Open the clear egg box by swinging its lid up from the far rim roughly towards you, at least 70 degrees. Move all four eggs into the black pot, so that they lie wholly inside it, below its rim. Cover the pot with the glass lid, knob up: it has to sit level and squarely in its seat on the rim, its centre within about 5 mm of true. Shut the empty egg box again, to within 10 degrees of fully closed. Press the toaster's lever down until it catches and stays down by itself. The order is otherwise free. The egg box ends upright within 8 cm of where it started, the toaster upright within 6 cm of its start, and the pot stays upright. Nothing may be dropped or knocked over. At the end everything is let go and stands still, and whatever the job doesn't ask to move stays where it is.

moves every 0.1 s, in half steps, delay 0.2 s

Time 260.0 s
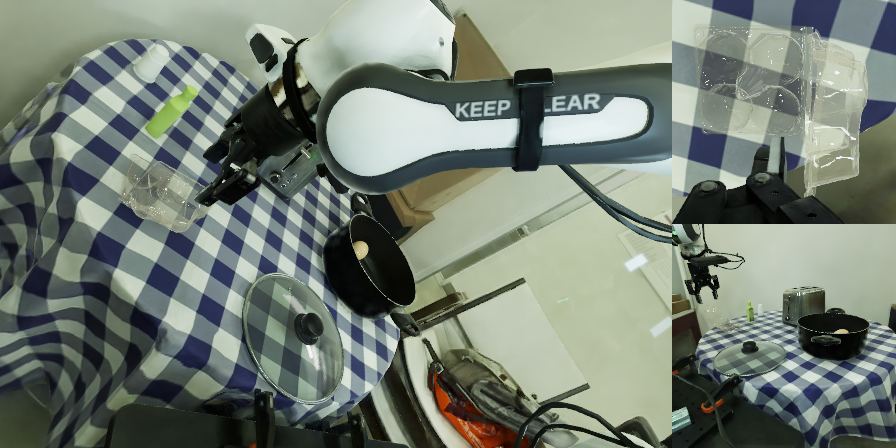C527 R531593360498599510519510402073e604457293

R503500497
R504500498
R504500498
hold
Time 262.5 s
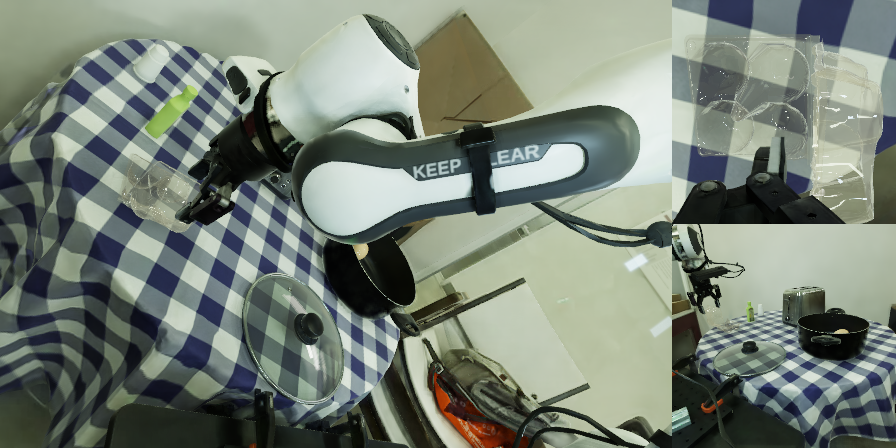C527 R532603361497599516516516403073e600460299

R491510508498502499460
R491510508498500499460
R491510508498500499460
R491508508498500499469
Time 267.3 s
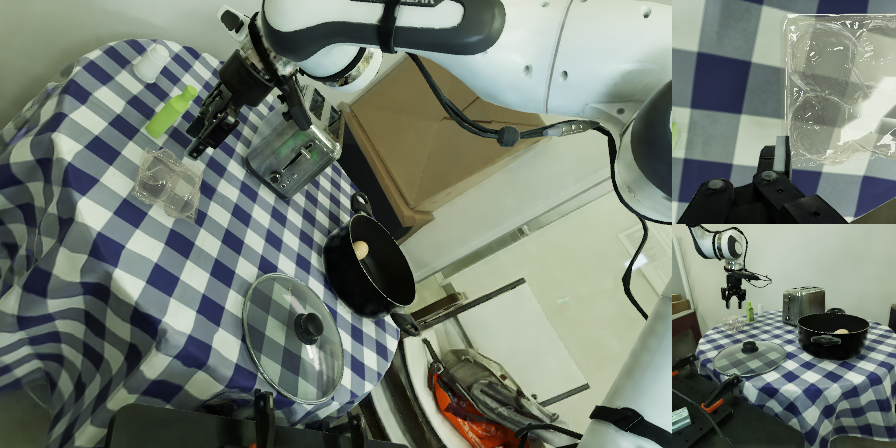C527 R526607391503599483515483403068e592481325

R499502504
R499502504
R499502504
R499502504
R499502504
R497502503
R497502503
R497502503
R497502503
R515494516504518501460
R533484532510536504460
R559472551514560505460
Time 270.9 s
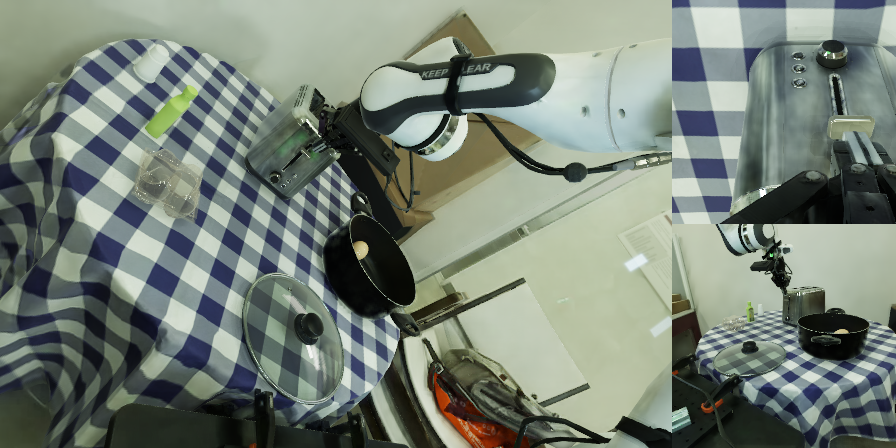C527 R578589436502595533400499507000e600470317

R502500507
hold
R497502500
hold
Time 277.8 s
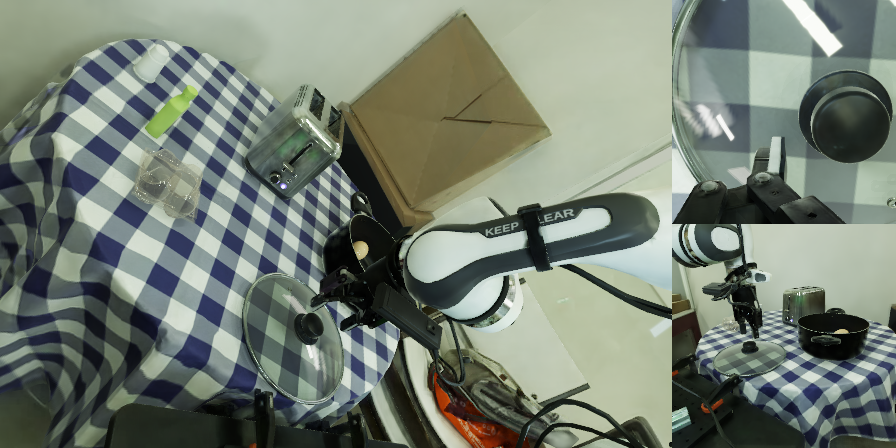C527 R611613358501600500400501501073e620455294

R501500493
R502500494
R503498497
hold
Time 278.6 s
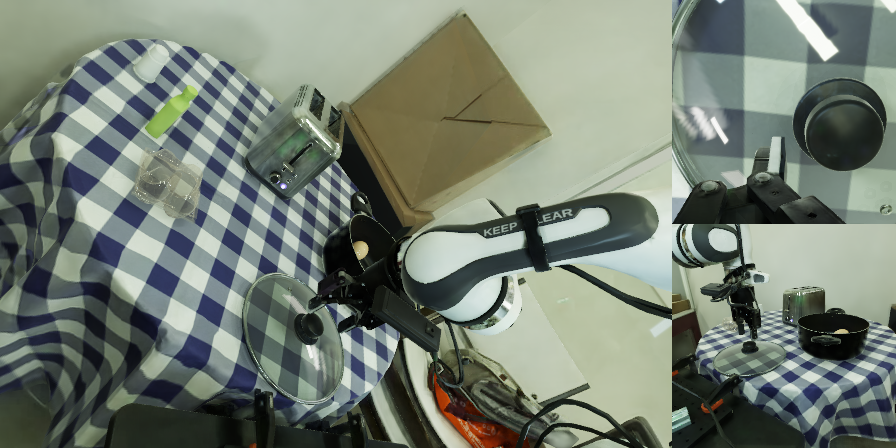C527 R611614357500600499400500500073e620455294

hold
hold
hold
hold
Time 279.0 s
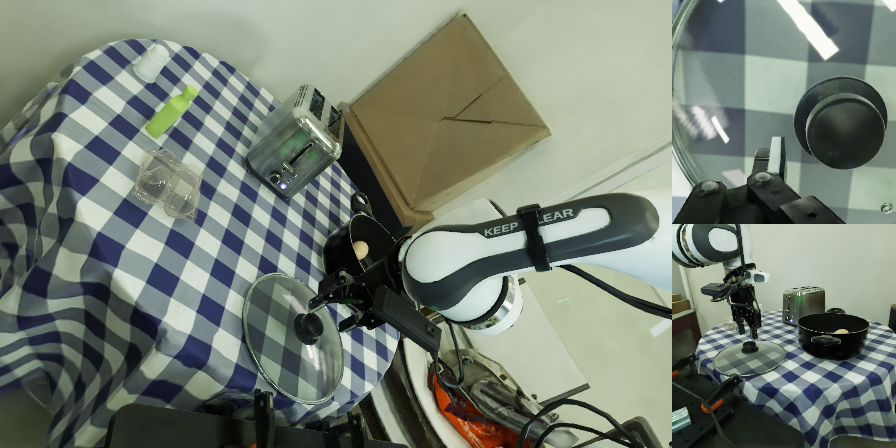C527 R611613357500600500400500500073e620455294

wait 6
R500512500
R502522501
R502530501
R503538503
R505544504
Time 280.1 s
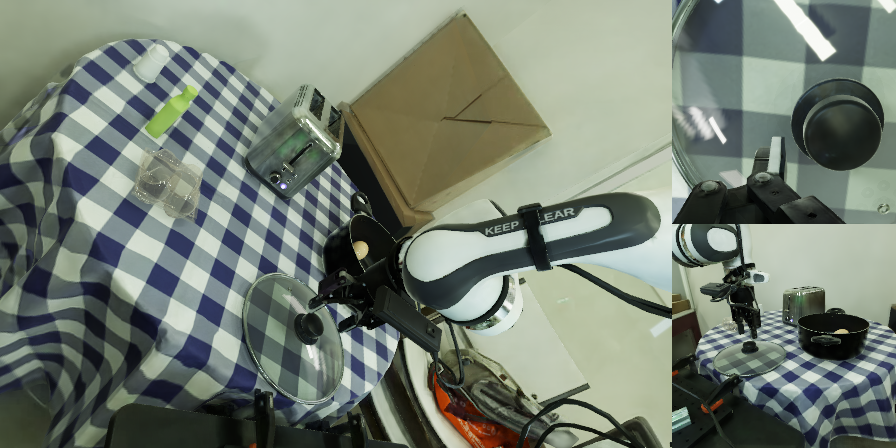C527 R610614357499600499400499500073e619455295

R505546507
R506540508
R505536510
R505528512
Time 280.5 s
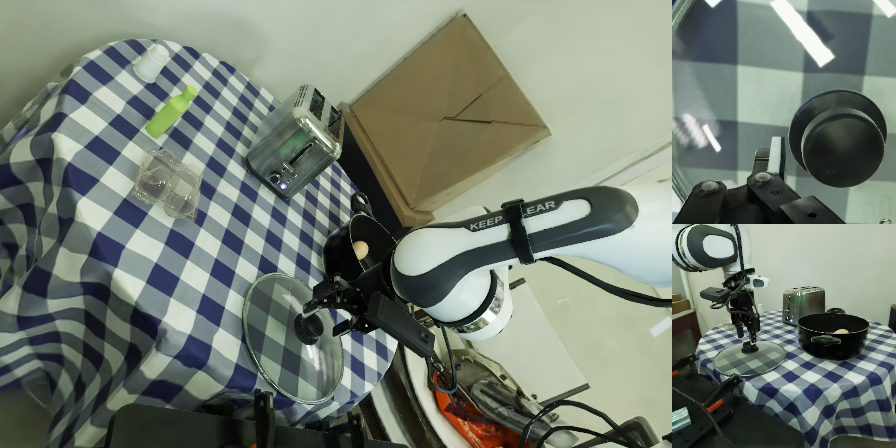C527 R610618356499600499400499500073e617456298

R502522515
R504518517
R503516518
R503512518501502498460
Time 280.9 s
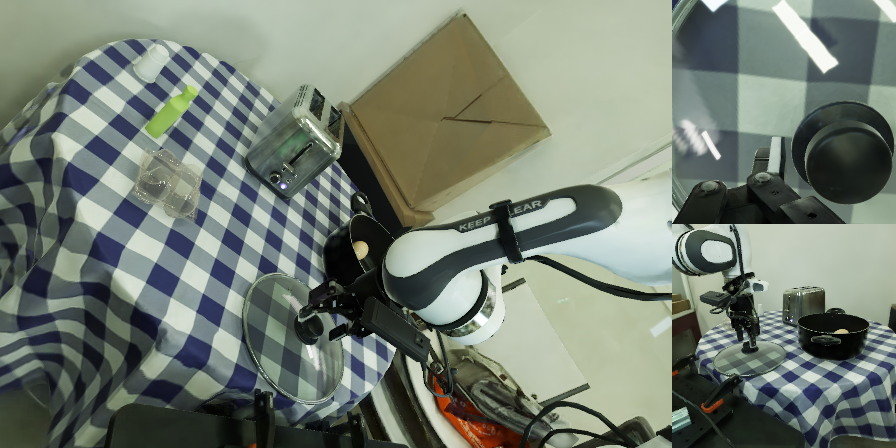C527 R610619355499600499400499500073e616457300

R502512515501502498460
R502510513501502498460
R502510510501500498466
R502506510501500498475
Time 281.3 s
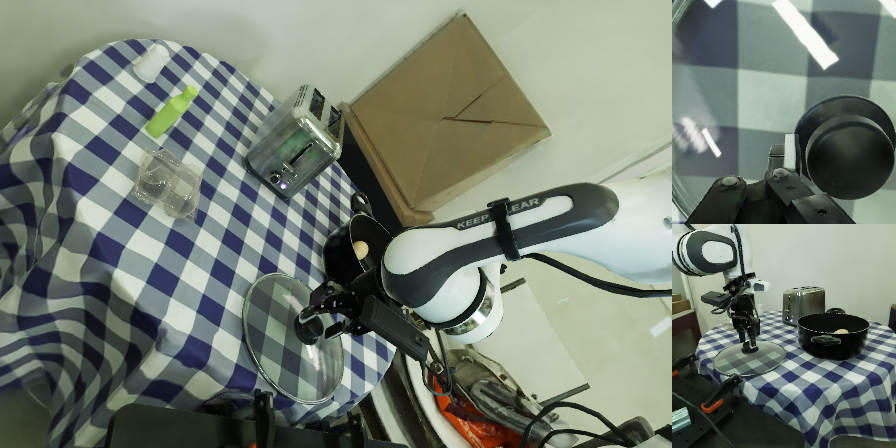C527 R610619356499600499400499500051e616457301

R502504510500500497480
R501488508500500497480
R502472507500500497480
R500436506
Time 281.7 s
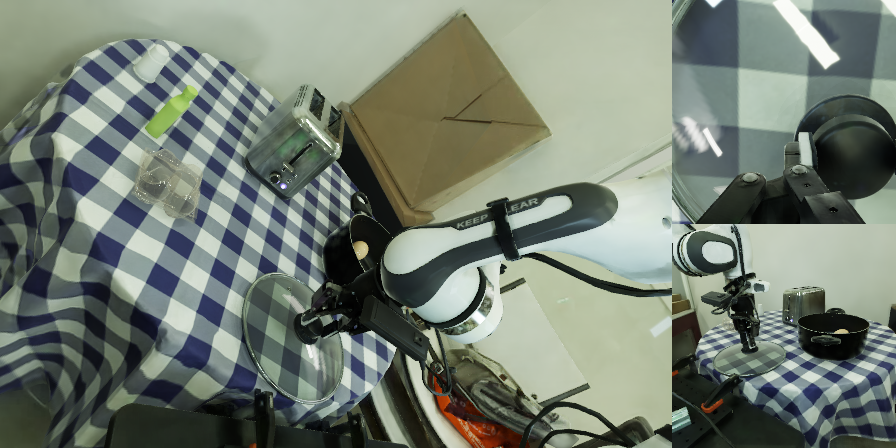C527 R611619356499600500400499500046e616457300

R496402505
R491356508503506503490
R488322508505506504490
R502318525506506505490
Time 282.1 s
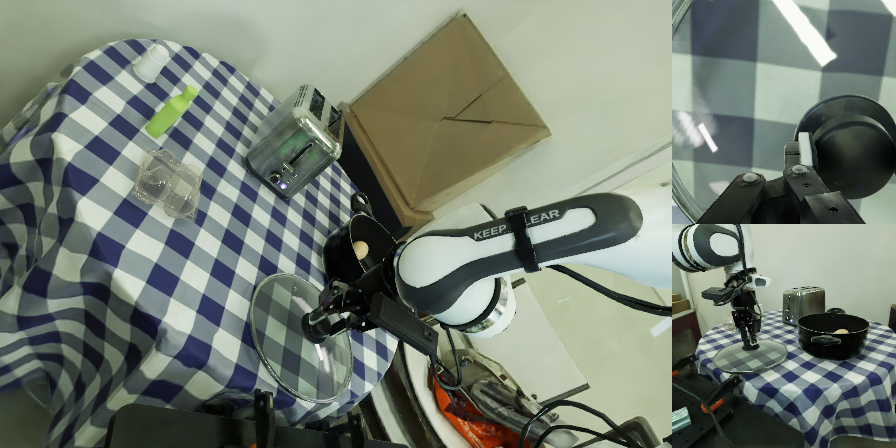C527 R612612357502600498400502498046e622455292

R518326540506506505490
R550360576506506502490
R575392603503506500490
R594434630
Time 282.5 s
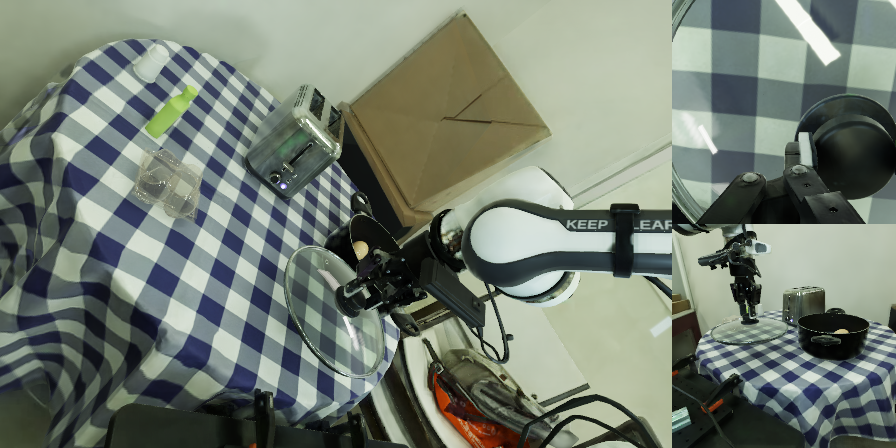C527 R613590361499600499400499499046e633452274

R603464646
R604490658
R602506666495500493490
R600516671495498493490
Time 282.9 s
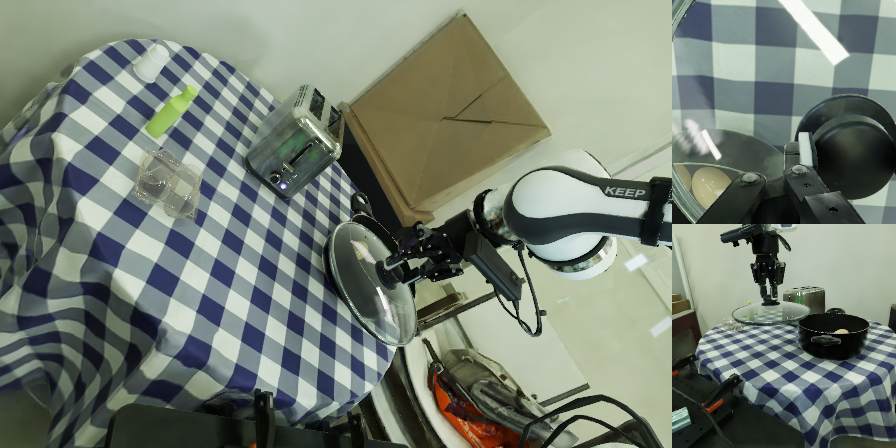C527 R626581377497600502400497501046e633453277

R601518673494498492490
R596516669495498493490
R593514664495498493490
R576514638495498493490
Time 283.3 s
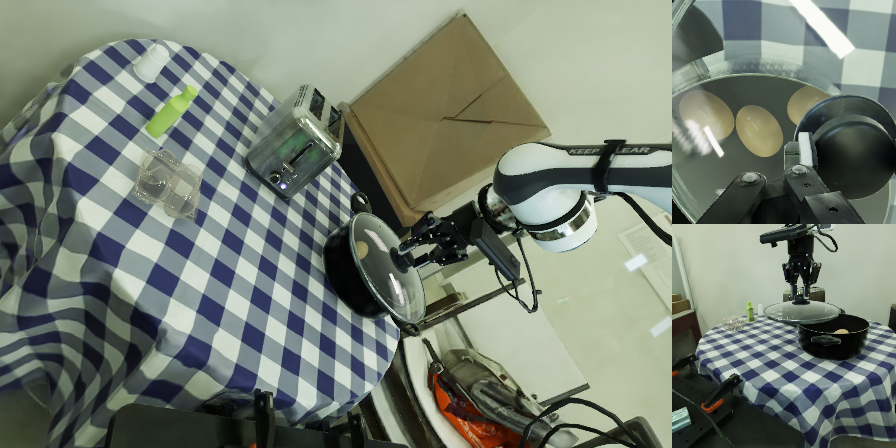C527 R641583398497600502400497501046e626456296

R557516617497498495490
R534526586
R515532561
R503522542
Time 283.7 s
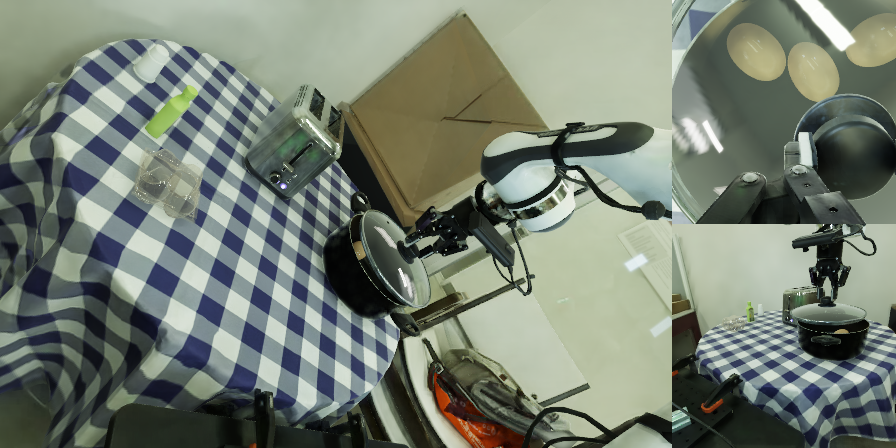C527 R652588414500600500400500501046e620463313

R498508533
R496494529
R496484529
R496482526
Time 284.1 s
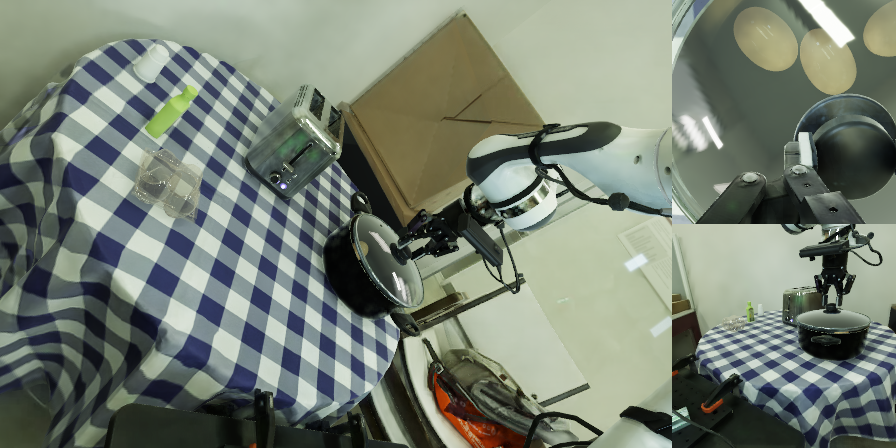C527 R653592415500600499400500500046e619466318

R496482523
R497486519
R498492511
R499498504
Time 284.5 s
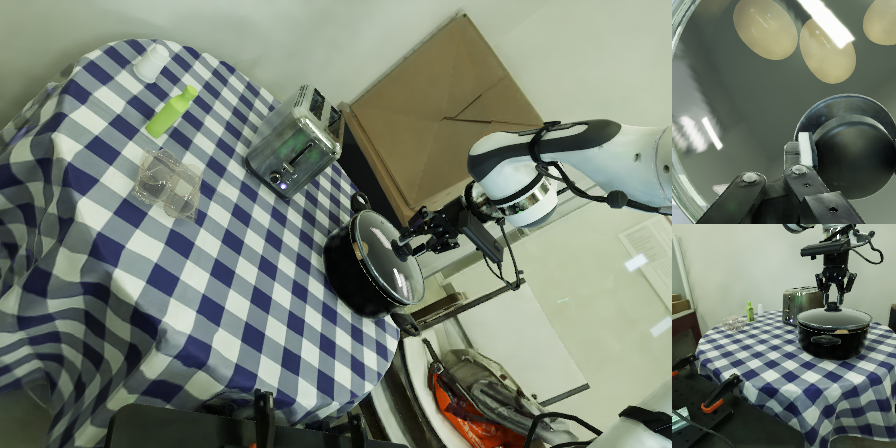C527 R652589418500600500400500500046e619467318

hold
R501504498
hold
hold
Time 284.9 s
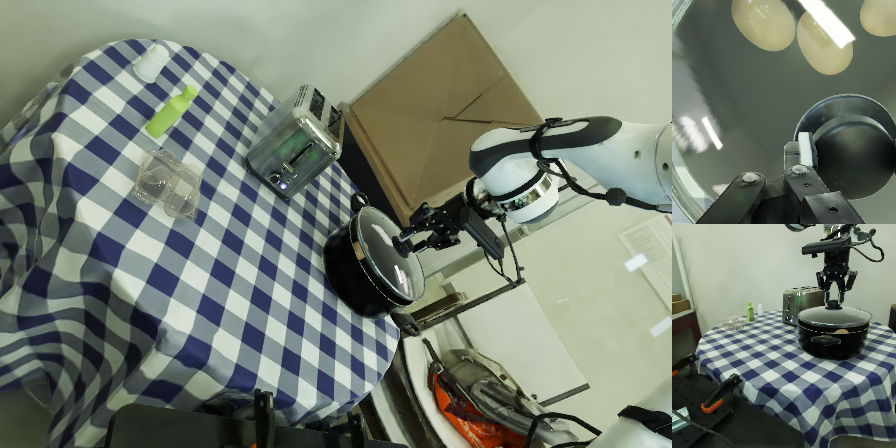C527 R652590418500600500400500500046e619467319

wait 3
R500508497
R497518495
R497524495
R497528495
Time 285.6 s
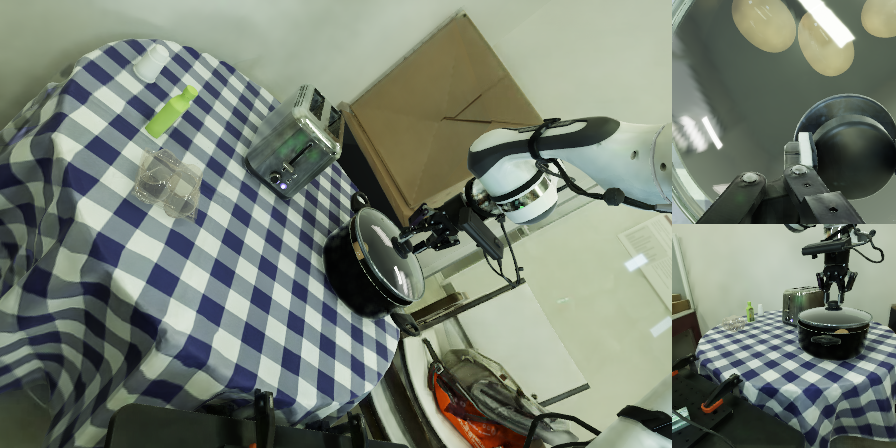C527 R652590418500600500400500500046e619468319

R498528496
R498526499
R500526500
R502524501
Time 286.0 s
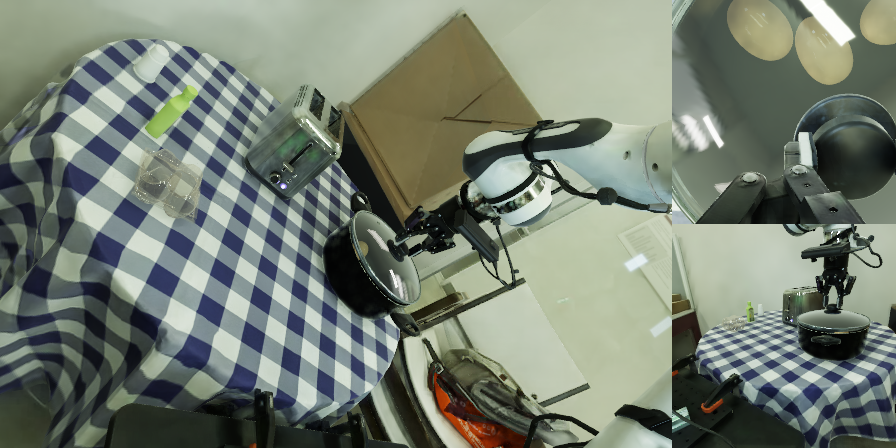C527 R652593418500600498400500501046e619469321

R502520501
R501514498
R501514498
R501514498
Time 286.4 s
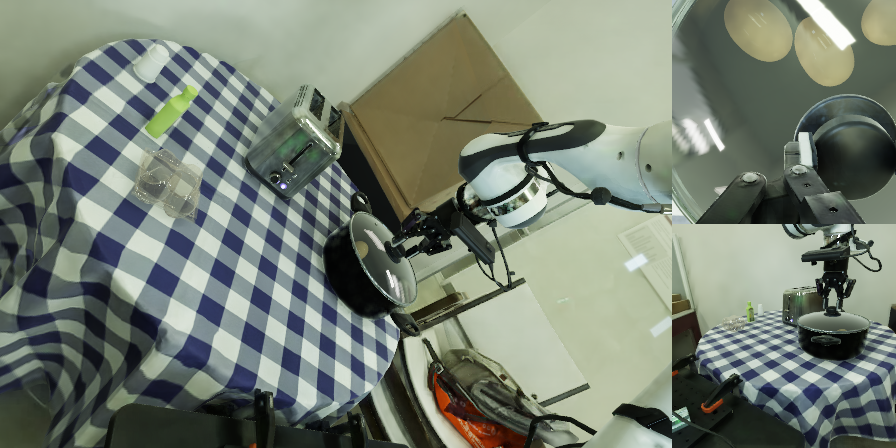C527 R652595418499600499400499500046e618469321

R501514498
R501514498
R501514498
R500514497
R500512497501500498527
R501510496501500498527
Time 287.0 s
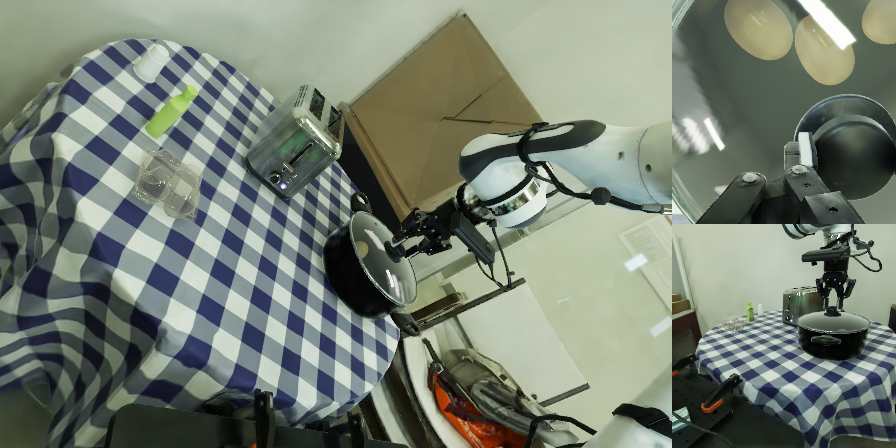C527 R652595418499600499400499500046e619469321

R501508496501500498526
R499508492500500500518
R499482489498500499509
R499456489
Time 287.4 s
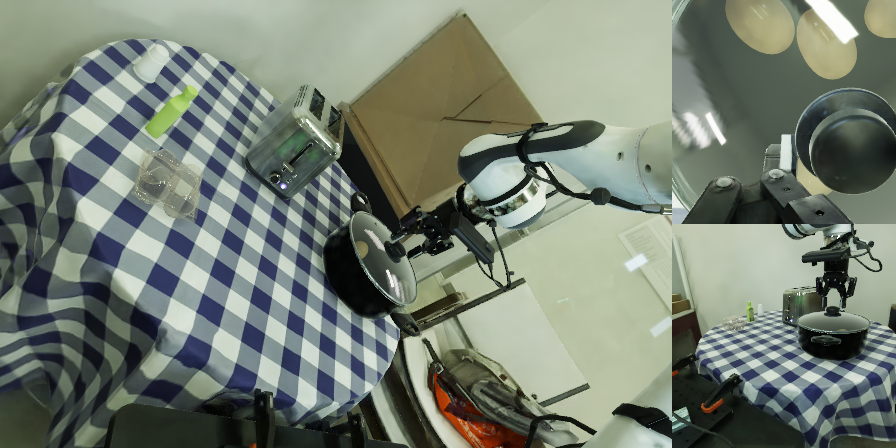C527 R652595419500600500400500500072e619469321

R498412487
R499374486
R499368480
R497378476493504499500
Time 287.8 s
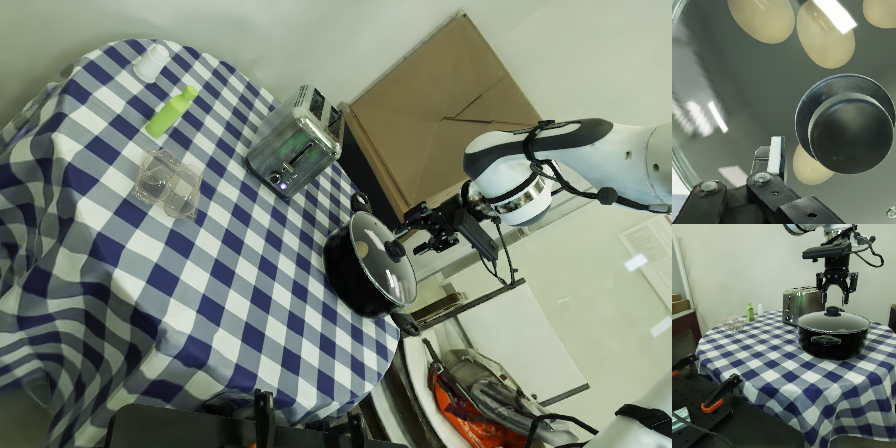C527 R652585421499600503400499498073e620466317

R497422473493504499500
R500462473493506496500
R501490474491506495500
R501502474490506494500
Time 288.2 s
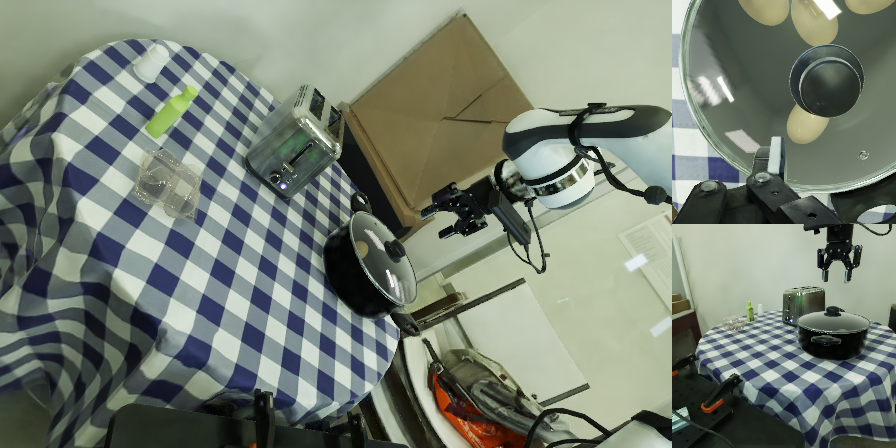C527 R652572421497600504400497498073e622462312

R501504474490504494500
R501504474490504494500
R502504480491504495500
R502502486494504498500
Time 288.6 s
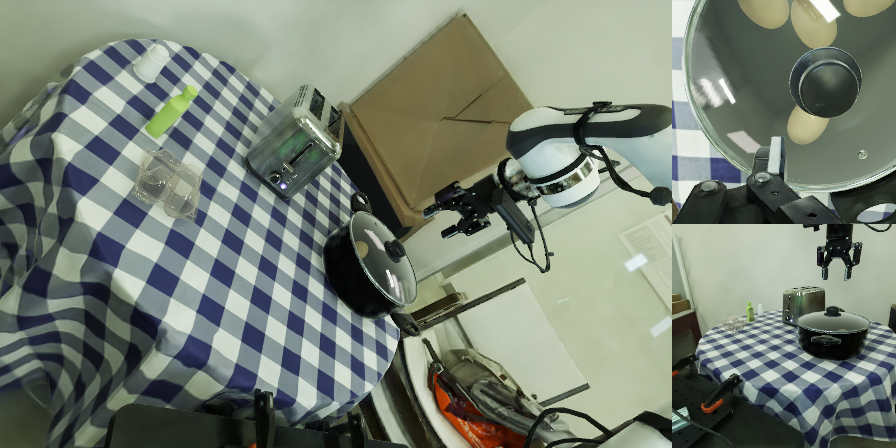C527 R652572419499600502400499499073e622462311

R502500491
R503500497
hold
hold
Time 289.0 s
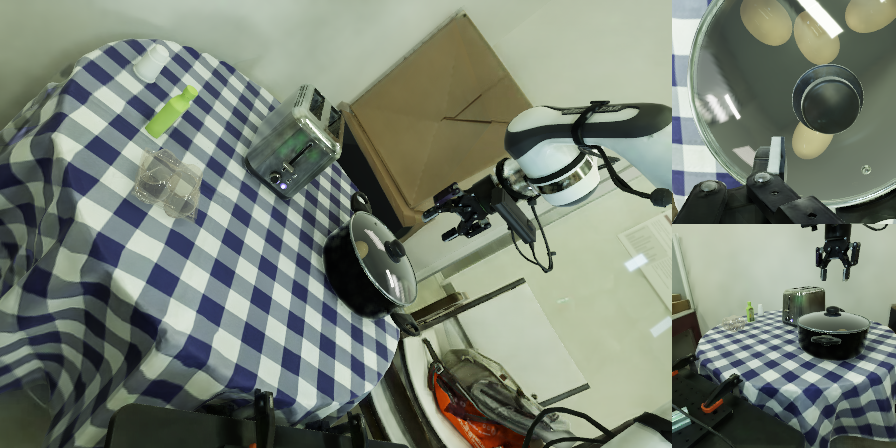C527 R652572418500600499400500501073e621462311

hold
hold
hold
hold
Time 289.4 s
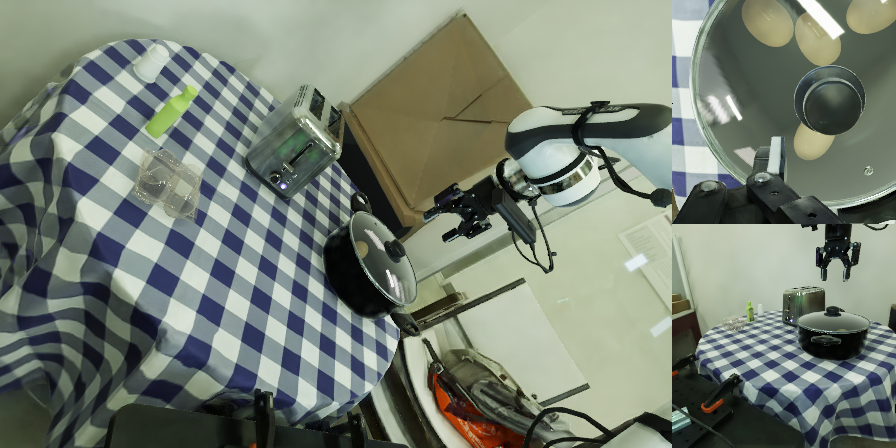C527 R652572418500600499400500501073e621462311

hold
hold
hold
hold
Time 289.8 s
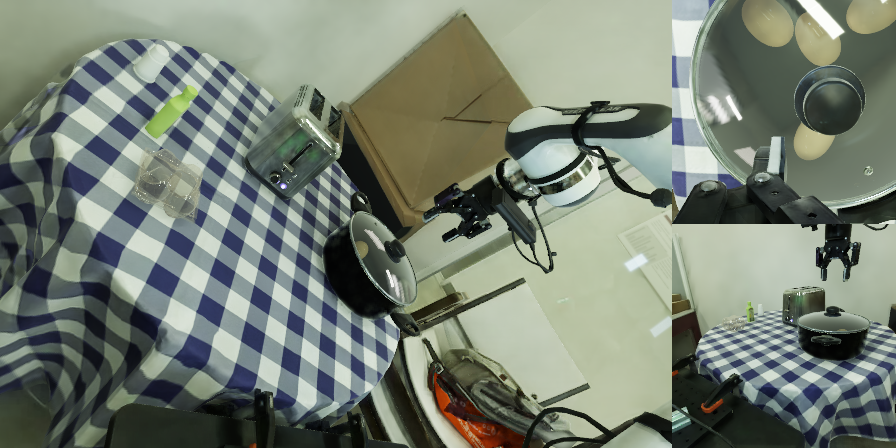C527 R652572418500600499400500501073e621462311

hold
hold
hold
hold
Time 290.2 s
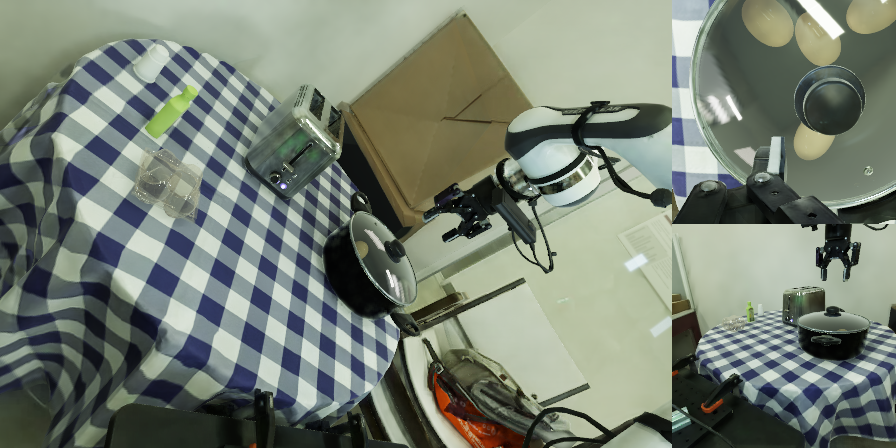C527 R652572418500600499400500501073e621462311

done
